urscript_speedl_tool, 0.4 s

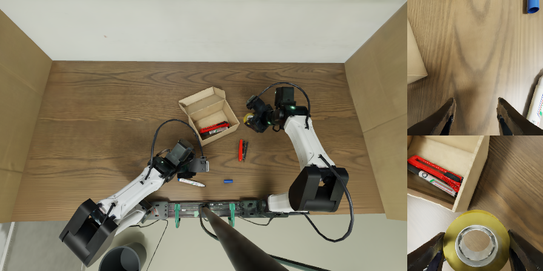R 229 761 330, -40 86 31, 67 5 74, 55. L -8 833 146, 49 85 17, 4 17 -99, 37. Camera 903, 3 95 32, 100 -3 0

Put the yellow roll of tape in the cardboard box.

speedl(in_tool([0.106, -0.065, 0.061, -0.23, 0.16, 0.20]), a=5) # right
rq_move(219) # right
speedl(in_tool([-0.077, 0.098, -0.035, -0.01, 0.23, 0.41]), a=5) # left
rq_move(159) # left
